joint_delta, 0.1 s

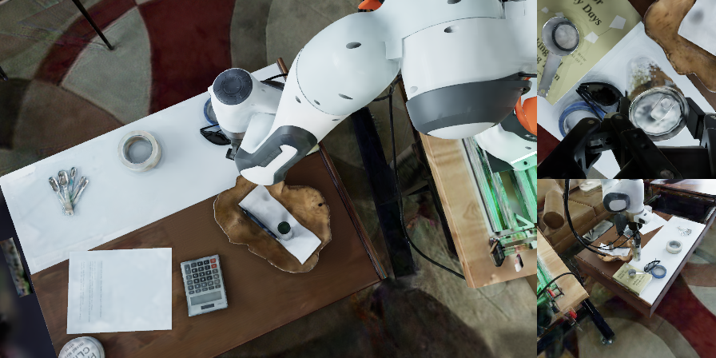R joints -1 52 -9 -114 27 163 -3, 543 -132 189, 0 0 -100, 52 85 0, 53. Camera 548 186 1271, -4 -20 -98, -98 21 0

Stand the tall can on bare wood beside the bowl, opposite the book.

R500502500505498498501499
